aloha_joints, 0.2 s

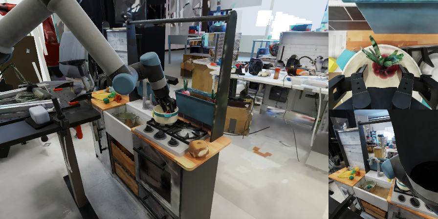R joints -218 -32 88 -163 -77 -38, 710 -311 81, 38 0 -93, 3 -100 1, 52. Camera 154 -957 451, 58 71 -39, 77 -63 0
[-3.805, -0.557, 1.528, -2.846, -1.337, -0.660, 0.61]

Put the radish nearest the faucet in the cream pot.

[-3.814, -0.630, 1.561, -2.802, -1.328, -0.671, 0.61]
